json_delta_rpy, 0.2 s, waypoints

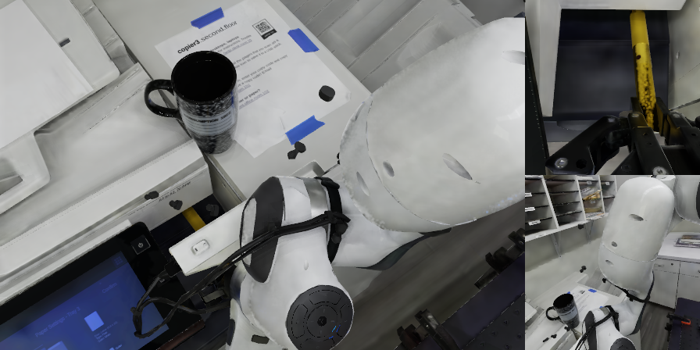R 460 262 -63, 55 -5 -83, -8 -100 0, 18. Camera 194 413 780, 37 -30 -88, -63 -77 0

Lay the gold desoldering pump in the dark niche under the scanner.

{"arm": {"position": {"x": 8.3, "y": 7.8, "z": -12.8}, "rotation": {"roll": 0.3, "pitch": -1.6, "yaw": 0.7}, "grip": 0.00}}
